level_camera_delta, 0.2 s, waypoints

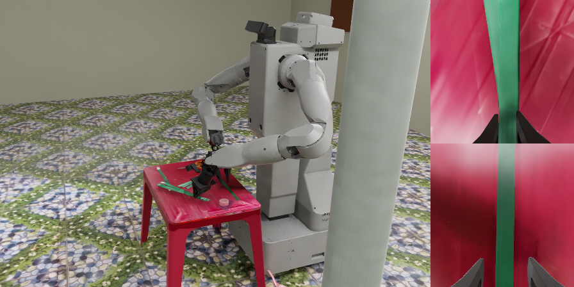R 45 849 1787, 21 89 -41, -94 7 -33, 35. L -84 821 1586, -38 89 26, 68 7 73, 14. Camera 870, 0 34 94, 100 0 0

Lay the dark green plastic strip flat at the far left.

R503506501501500499499 L469495528500509501493
